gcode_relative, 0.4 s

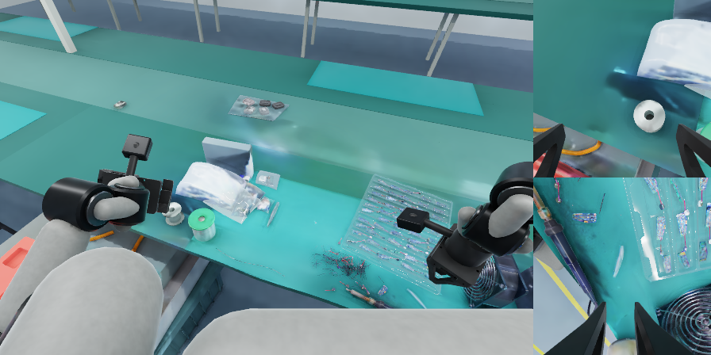R 285 -267 110, 0 0 -100, 68 -73 0, 22. L 454 331 166, 73 14 -66, -2 -97 -23, 89. Base. Camera 64 63 599, 70 0 -71, 0 -100 0

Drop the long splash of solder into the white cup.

T1 G91 G1 X-19.6 Y-2.8 Z-42.6 A0.0 B2.7 C-1.4 S23.5
